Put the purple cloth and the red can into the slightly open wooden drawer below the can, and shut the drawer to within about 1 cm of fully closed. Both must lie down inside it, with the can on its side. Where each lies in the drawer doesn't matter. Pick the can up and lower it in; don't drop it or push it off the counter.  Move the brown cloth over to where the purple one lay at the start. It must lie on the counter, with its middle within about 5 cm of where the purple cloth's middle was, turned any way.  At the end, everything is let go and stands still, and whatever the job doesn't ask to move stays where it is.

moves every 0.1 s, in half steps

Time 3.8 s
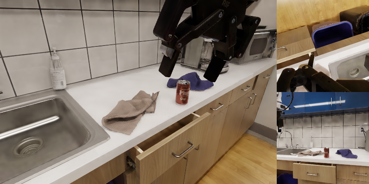C525 R522525305472596503413476457087e643445243

R503510512500498500460
R506518524502498498460
R513534549504496496460
R516548571506492496460
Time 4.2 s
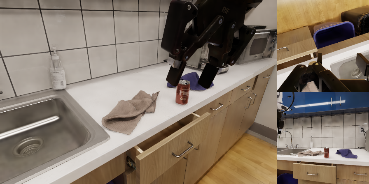C525 R523528308474596503413478456058e642445245

R515556585506490494460
R516562589506490494460
R514562591506490494460
R512560589506490494467
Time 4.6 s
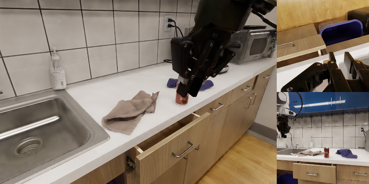C525 R527537319477597504414481453018e637443249

R508546571506492496477
R510546571506490496487
R509546575508490497500
R513550583508490497500
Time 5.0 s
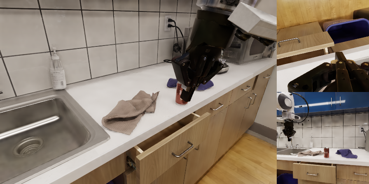C525 R529544329479598505415484450000e632442255

R510542571506492496500
R509544573506490496500
R509546579506490494500
R509550587508490495500
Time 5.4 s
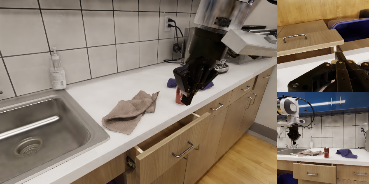C525 R532551338481598507416488447000e628442261

R505540576506490496500
R503542578506490496500
R503544582506490496500
R506550591506490494500
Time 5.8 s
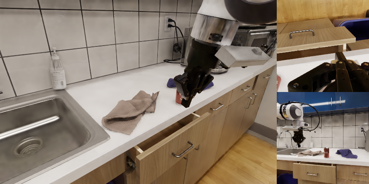C525 R535557346483598508418490444000e623442267

R503540576506492496500
R503544580506490496500
R505546584506490496500
R506552591506488494500
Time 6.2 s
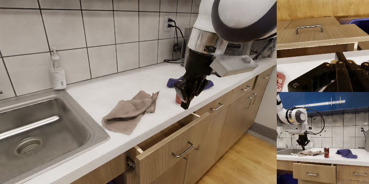C525 R537565356485598510420494441000e618444275

R505542578506490496500
R501548578506492496500
R501554578506492496500
R501558580506490496500
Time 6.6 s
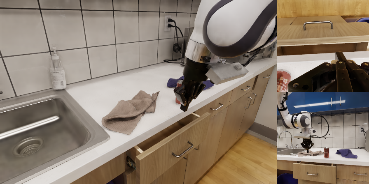C525 R540573365488599511421497439000e613447283

R499570578506490496500
R497576574506492496500
R494572564504492498500
R489566551504494498500
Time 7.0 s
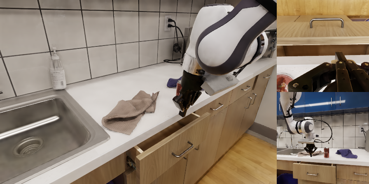C525 R541584372489599512423499437000e608451292

R487556543504494500500
R486546535
R488538531
R490530529
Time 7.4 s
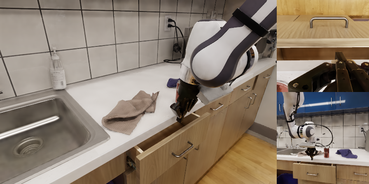C525 R540591374489599512423499436000e604454297

R492524528
R492520526
R492518526
R493518524
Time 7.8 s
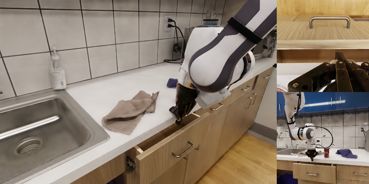C525 R539594375489599512423499436000e603456299

R493518524
R495512524
R495508522
R495502522
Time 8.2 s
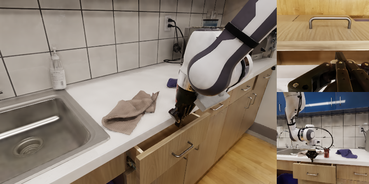C525 R539596375489599512423499436000e602457301

R495500522
R495498522
R495498520
R497500516
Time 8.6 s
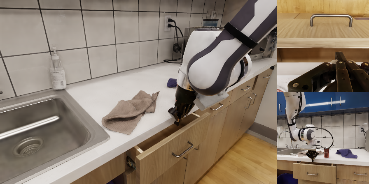C525 R539596377489599513424500435000e601457301

R499502512
R500502506
hold
hold
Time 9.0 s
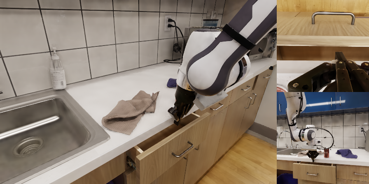C525 R538596378489598513424500435000e601458302

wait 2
R498504498
R498508500
R496520502
R496530504
R494536504
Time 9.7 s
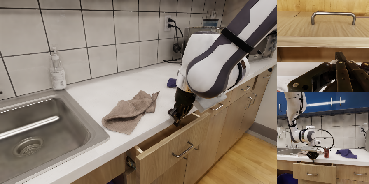C525 R538599378489598513424500435000e600459303

R494540506
R496536506
R496532504
R504520494
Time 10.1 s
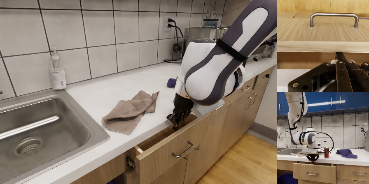C525 R538604379489598513424500435000e599462305

R513510485
R532502462498502498500
R552500441494502496500
R571500416491502491500
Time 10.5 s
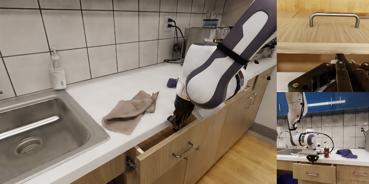C525 R539605377488598514424500435000e599462305

R589498397487502489500
R586498399487502489500
R591498395487502487500
R593496394487502487500
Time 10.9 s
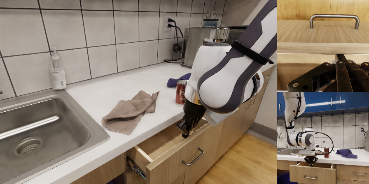C525 R546605369491599511424500435000e601458302

R584496403487502489500
R584494401487502487500
R584494403487502487500
R580494407487502489500
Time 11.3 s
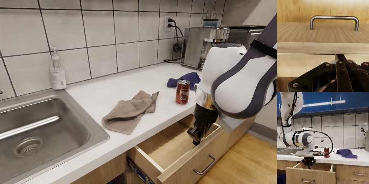C525 R554606359494600507424500435000e604455298

R567492422489502489500
R561492428489502491500
R556492435489502491500
R554492439491502491500
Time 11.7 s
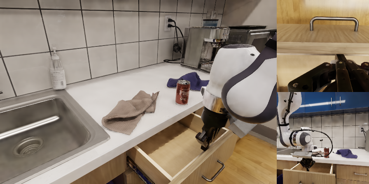C525 R559606354496600505424500435000e607452295

R550492441491502491500
R548492443490502493500
R543492449492500494500
R543492451492500494500
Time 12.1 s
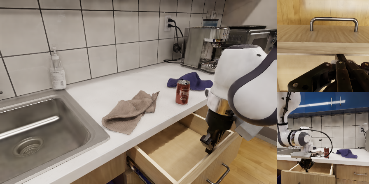C525 R562606351497600504424500435000e608451293

R541492450492502494500
R541492450492502494500
R539492454492502494500
R537492458492502494500
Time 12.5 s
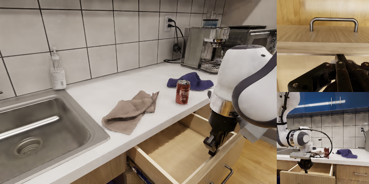C525 R564606348498600503424500435000e608451292

R532492462494502496500
R530492466494502496500
R528492468494502496500
R528492470494502496500
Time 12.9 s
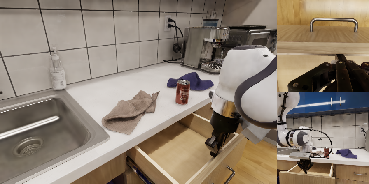C525 R565606347498600502424500435000e609450292

R526492472494502496500
R519492479
R513494485
R506494492
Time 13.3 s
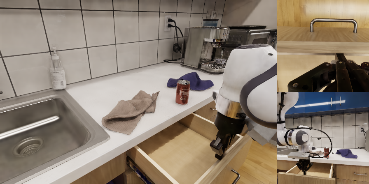C525 R567605344500600501424500435000e610449290

R502496496
hold
hold
R498502502
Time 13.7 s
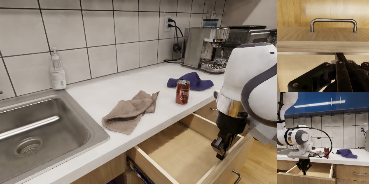C525 R568604344500600500424500435000e611449289

R498504502
R498504502
R498504502
R498504502
R498504502
R498504502
R498504502
R498504502
R498504502
R498504502
R498504502
R498504502
R492480507502506502500
R487454513506514504500
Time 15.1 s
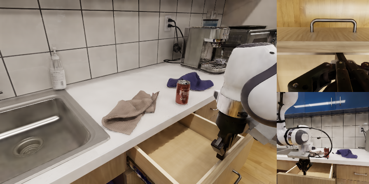C525 R568604344500600500423500436000e611449289

R476424529512526507500
R467396542518538507500
R461390554522546507540
R460396560526548508540
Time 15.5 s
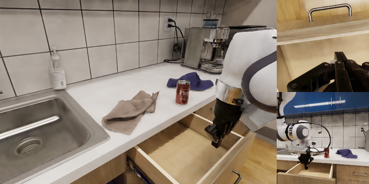C525 R564596349497600506415501448003e614447284

R460406562526550506540
R462418562526550506540
R462422564526550506540
R460422566526550506540
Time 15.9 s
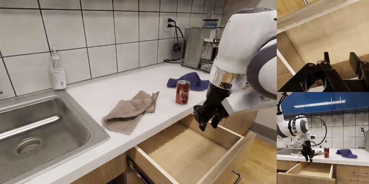C525 R559585357497598518405503470041e617445280

R460422568526550506540
R460422568526552506536
R460424570528552504527
R460428570528550502517
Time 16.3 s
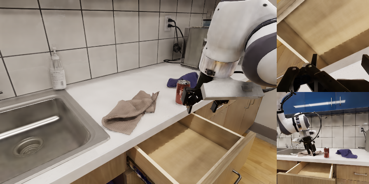C525 R554575368502595531400503497083e617445280

R458434569528550500508
R457444571528550500500
R455456573528550496500
R455464577528548494500
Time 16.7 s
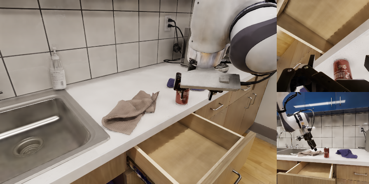C525 R552568375511591539402504519087e615445281

R453470579529548492500
R453474581529548492500
R453474583529548490500
R451474585531548490500
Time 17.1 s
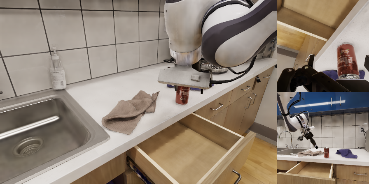C525 R548565386529585545411506545087e607450288

R451474585531546490500
R453474579529542490500
R460476570527536492500
R464478564524530494500
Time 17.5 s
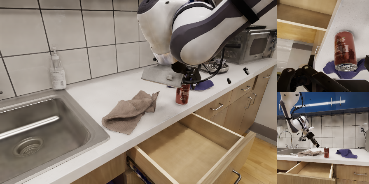C525 R544563394542579545422506563087e598456295

R468476556522524495500
R471474550520520495500
R473474544518518497500
R475474541518516497500
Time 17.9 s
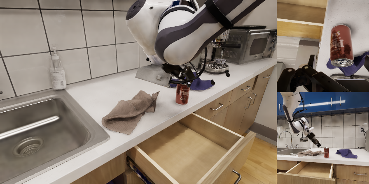C525 R543563398548576544428505569087e593460298

R478476533516512497500
R478476531516512497500
R476476531516514497500
R478476529516512499500
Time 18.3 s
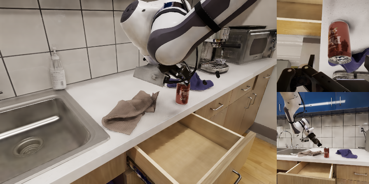C525 R542562401553573543433505574087e590464300

R478478525514508501500
R481478519512506501500
R483478515512504501500
R485476513510504501500
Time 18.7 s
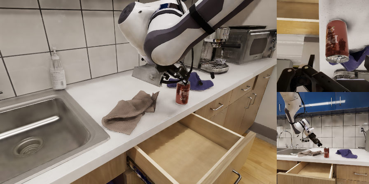C525 R541562402554572543434504575087e588465301

R485478511510502501500
R487480509508502501500
R492488507506500500500
R498494506
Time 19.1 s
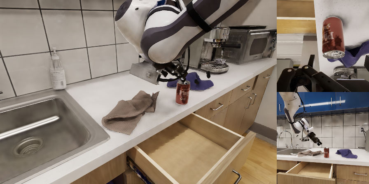C525 R539559403554571545435501576087e587465300

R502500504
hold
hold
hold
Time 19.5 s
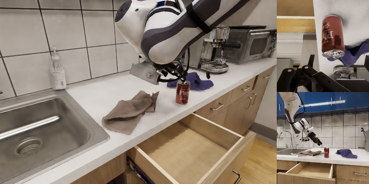C525 R539559404554571546435500576087e587466301

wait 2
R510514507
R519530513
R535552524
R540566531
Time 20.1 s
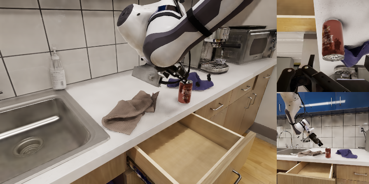C525 R542562406555570546436501576087e587467302

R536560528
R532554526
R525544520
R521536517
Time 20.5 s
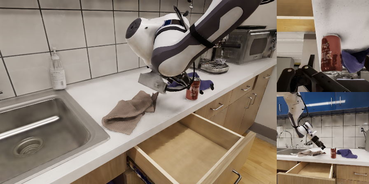C525 R547570410556569545436502577087e587469305

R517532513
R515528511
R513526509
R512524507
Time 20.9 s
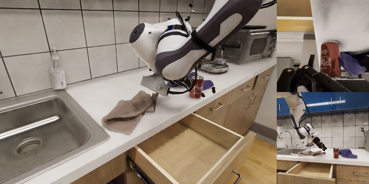C525 R549573412556569545436501577087e587470306

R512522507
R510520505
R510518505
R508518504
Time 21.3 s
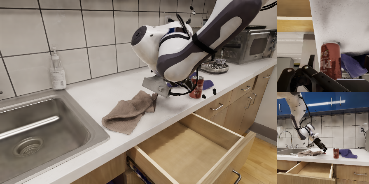C525 R551574413556569545436501577087e587471307

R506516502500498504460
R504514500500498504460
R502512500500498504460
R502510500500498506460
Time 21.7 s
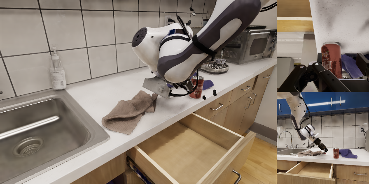C525 R551575413556569545436501577058e587471307

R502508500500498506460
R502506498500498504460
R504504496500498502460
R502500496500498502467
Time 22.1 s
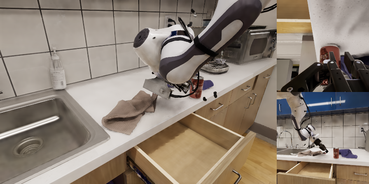C525 R551577414554570546435500576018e587471307

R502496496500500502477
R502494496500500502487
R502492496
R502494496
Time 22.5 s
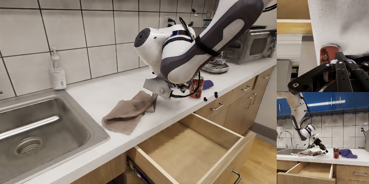C525 R551576414554571546435500576000e587470307

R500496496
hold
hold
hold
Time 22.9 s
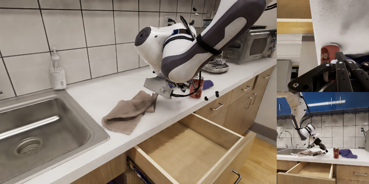C525 R552576413554571546435500576000e588470307

hold
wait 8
R502502502500500500540
R506502504500500500540
R511502509500500500540
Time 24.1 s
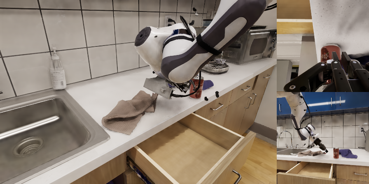C525 R552576413554571546435500576017e588470307

R517502513500500500540
R523502517500500498540
R525502520500500498540
R527502522500498498540
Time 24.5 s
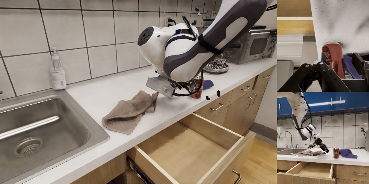C525 R554576415554571545436499577051e589470308

R527502524500496498536
R529500524498496498526
R531500524498496498517
R536498528498494496508
